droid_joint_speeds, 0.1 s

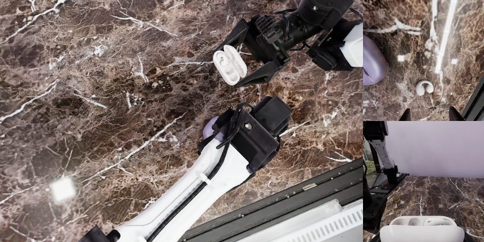R joints 32 112 52 59 -72 1, 299 -61 181, -16 99 0, 99 16 -2, 68. L joints -69 128 111 -78 3 12, 141 12 66, -9 7 -99, -98 -16 8, 42. Camera 135 98 757, 18 -7 -98, -37 -93 0

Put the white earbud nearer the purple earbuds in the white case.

[-0.02, 0.03, 0.01, 0.00, -0.03, 0.00, 0.71, -0.06, 0.14, 0.11, -0.07, -0.08, 0.00, 0.56]
